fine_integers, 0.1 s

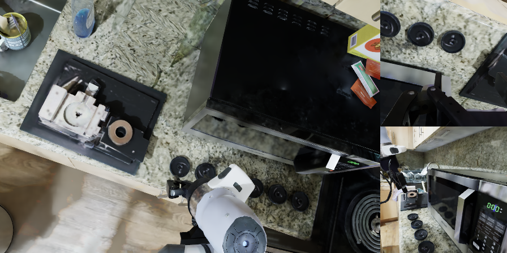R 503 -2 183, 34 -2 -94, 1 100 -2, 70. Camera 452 208 1006, 21 -25 -95, -5 -97 24
50313,-162,18290,131,27953,-274,6954

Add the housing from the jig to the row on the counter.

49715,504,18454,160,27975,-90,6935
